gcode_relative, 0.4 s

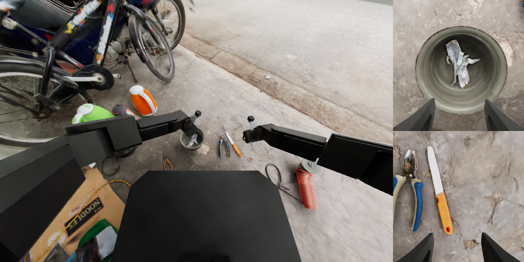R 507 -280 150, 25 4 -97, 19 -98 1, 50. L 541 69 175, 16 -16 -97, -71 -70 0, 52. Base. Camera 217 24 752, 49 1 -87, 0 -100 -1

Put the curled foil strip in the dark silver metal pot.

T1 G91 G1 X0.0 Y0.0 Z0.0 A0.0 B0.0 C0.0 S50.2
T2 G91 G1 X0.0 Y-1.8 Z15.0 A-1.3 B-1.0 C-0.7 S59.8
